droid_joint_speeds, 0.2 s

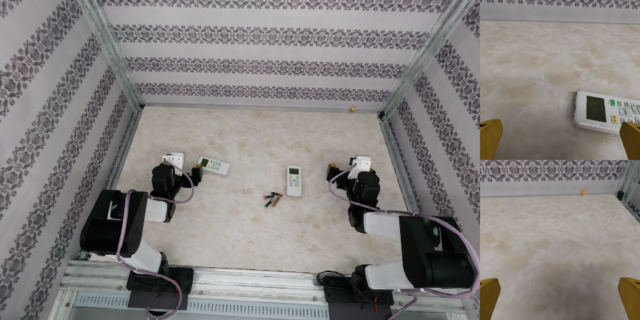R joints 3 86 20 45 7 2, 381 -311 103, 93 -9 -35, -9 -100 3, 93. L joints -1 92 20 49 7 -1, 380 280 75, 91 -12 -40, -11 -99 6, 93. Camera -88 45 872, 53 3 -85, 5 -100 -1

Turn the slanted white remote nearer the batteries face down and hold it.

[0.09, 0.09, 0.17, -0.12, -0.08, -0.04, 0.00, 0.04, 0.03, 0.00, 0.09, 0.13, 0.16, 0.00]
